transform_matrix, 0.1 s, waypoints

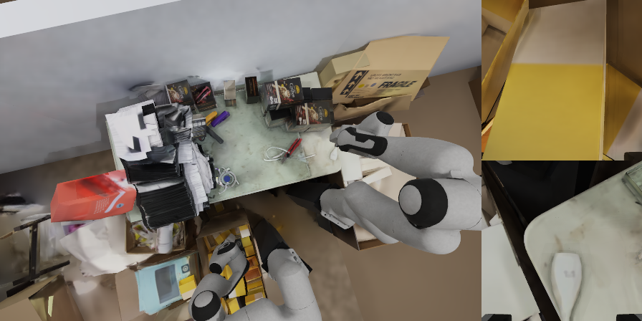R 169 -439 100, -12 23 -97, 90 44 0, 64. L 243 407 -250, 5 -19 -98, 4 -98 19, 77. Camera 448 41 1137, 6 -7 -100, -74 -68 1
right matrix: -0.421 0.900 -0.115 0.169 0.870 0.437 0.230 -0.439 0.257 -0.003 -0.966 0.100; gripper: 0.064
left matrix: 0.998 0.042 0.049 0.243 0.050 -0.981 -0.186 0.407 0.041 0.188 -0.981 -0.250; gripper: 0.077

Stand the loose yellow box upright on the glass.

right matrix: -0.417 0.902 -0.112 0.169 0.872 0.432 0.232 -0.439 0.257 -0.001 -0.966 0.100
left matrix: 0.992 -0.067 0.106 0.248 -0.048 -0.983 -0.177 0.401 0.116 0.171 -0.978 -0.257; gripper: 0.078
